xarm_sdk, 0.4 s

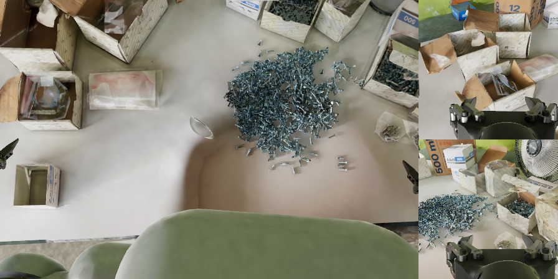R 298 -441 156, 75 34 -57, 41 -91 0, 89. L 288 464 145, 75 -28 -61, -37 -93 -3, 89. Camera 107 -3 1021, 22 2 -98, 7 -100 0
right.set_servo_cartesian([298.4, -441.3, 155.9, -179.8, -55.1, 23.9])
right.set_gripper_position(850)
left.set_servo_cartesian([287.6, 463.9, 145.1, -177.5, -52.7, -23.5])
left.set_gripper_position(850)

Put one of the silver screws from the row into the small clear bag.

right.set_servo_cartesian([294.7, -423.1, 150.5, -184.8, -49.2, 37.1])
right.set_gripper_position(363)
